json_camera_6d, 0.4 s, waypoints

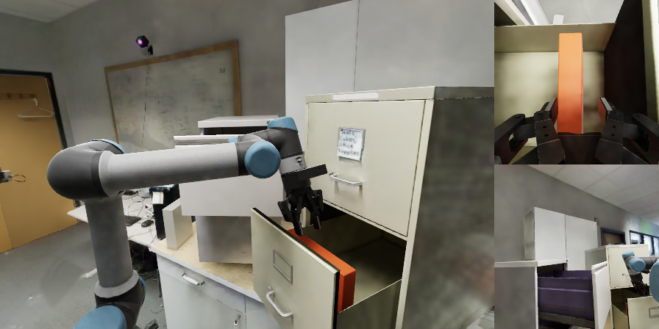R 166 169 669, 24 97 -4, -88 20 -43, 50. Camera 749, -4 -97 -24
{"arm": {"position": [0.166, 0.169, 0.669], "rotation": [0.403, -0.143, -0.904, -0.882, 0.202, -0.426], "gripper": 0.050}}

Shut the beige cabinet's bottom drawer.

{"arm": {"position": [0.052, 0.111, 0.669], "rotation": [0.402, 0.034, -0.915, -0.742, 0.597, -0.304], "gripper": 0.000}}
